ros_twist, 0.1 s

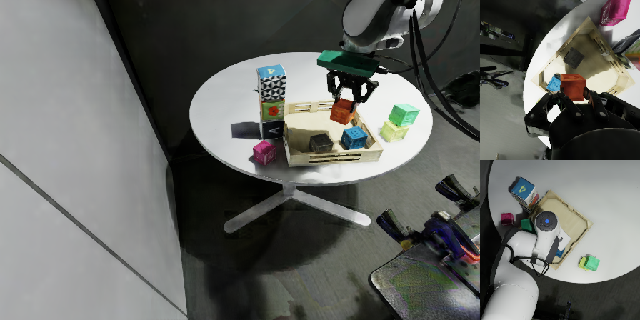R 571 30 155, -2 1 -100, 94 34 -2, 48. Camera 139 542 568, 66 -24 -71, -42 -90 -9

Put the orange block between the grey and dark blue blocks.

twist: {linear: {x: -0.038, y: 0.029, z: -0.058}, angular: {x: 0.00, y: 0.00, z: -0.98}}
gripper: {position: 0.008}
